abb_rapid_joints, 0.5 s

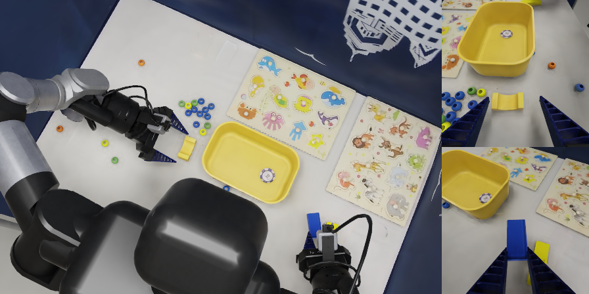R joints 41 -46 5 -137 -43 30 -106, 234 -234 91, 65 37 -66, 49 -87 0, 30. L joints -60 72 -102 -84 0 -41 46, 305 169 68, 3 -82 -57, -100 -4 0, 79. Camera 36 -67 1397, 23 10 -97, 40 -92 0
T_ROB_R: MoveAbsJ [40.8,-46.1,4.8,-136.9,-42.6,30.1,-105.6], vmax, fine, tool0;
T_ROB_R: g_MoveTo 29.6;
T_ROB_L: MoveAbsJ [-59.7,71.8,-101.5,-84.5,-0.1,-40.9,45.8], vmax, fine, tool0;
T_ROB_L: g_MoveTo 79.2;

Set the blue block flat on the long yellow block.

T_ROB_R: MoveAbsJ [42.2,-46.8,4.3,-130.2,-45.7,23.5,-106.9], vmax, fine, tool0;
T_ROB_R: g_MoveTo 18.9;
T_ROB_L: MoveAbsJ [-55.9,69.1,-98.2,-76.2,-1.4,-45.8,46.2], vmax, fine, tool0;
T_ROB_L: g_MoveTo 79.6;
